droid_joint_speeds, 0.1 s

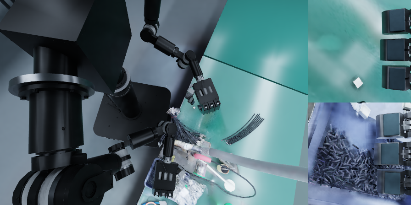R joints 110 -88 -108 -47 116 -114 -68, 359 -429 21, -1 18 -98, 58 80 14, 25, tips -111 -67 129, -97 -97 127, -73 -115 127, -51 -134 119. L joints -88 -95 -101 74 -82 -48 -63, 458 0 71, 0 12 -99, 92 -38 -5, 29, tips -113 68 129, -100 102 127, -77 121 127, -53 138 119. Torso joints 48. Base. Camera 252 -312 920, -6 31 -95, 98 19 0

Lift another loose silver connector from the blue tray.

[0.00, -0.01, 0.00, 0.11, 0.03, 0.04, 0.08, 0.79, 0.000, 0.000, 0.000, 0.000, 0.000, 0.000, 0.000, 0.000, 0.000, 0.000, 0.000, 0.000, 0.00, 0.00, 0.00, 0.00, 0.00, 0.00, 0.00, 0.75, 0.000, 0.000, 0.000, 0.000, 0.000, 0.000, 0.000, 0.000, 0.000, 0.000, 0.000, 0.000, 0.000, 0.000, 0.000, 0.00]
